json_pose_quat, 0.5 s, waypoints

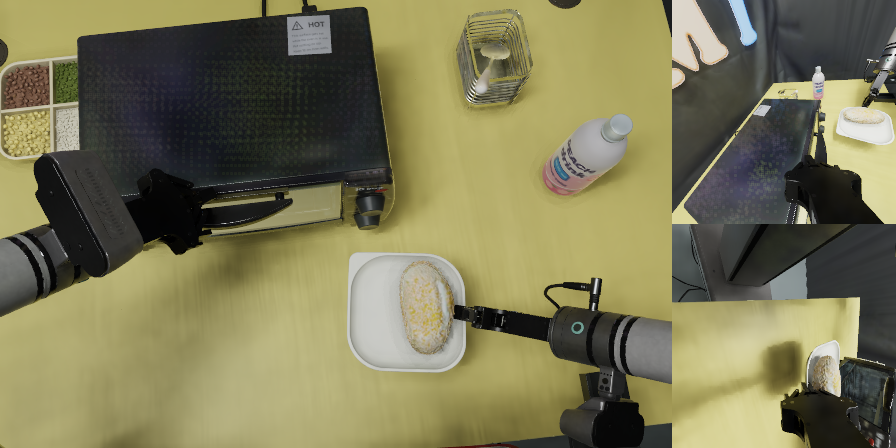R 230 -139 102, 26 60 -75, 8 77 64, 4. L 362 153 230, 45 -57 -68, -88 -40 -25, 0. Camera 166 24 869, 24 -2 -97, -7 -100 0
{"right": {"position": [0.230, -0.139, 0.102], "rotation": [0.112, 0.080, 0.933, 0.333], "gripper": 0.004}, "left": {"position": [0.362, 0.153, 0.230], "rotation": [0.108, 0.744, -0.537, 0.382], "gripper": 0.000}}

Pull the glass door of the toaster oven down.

{"right": {"position": [0.233, -0.163, 0.111], "rotation": [0.119, 0.097, 0.932, 0.329], "gripper": 0.000}, "left": {"position": [0.362, 0.153, 0.229], "rotation": [0.108, 0.744, -0.537, 0.383]}}
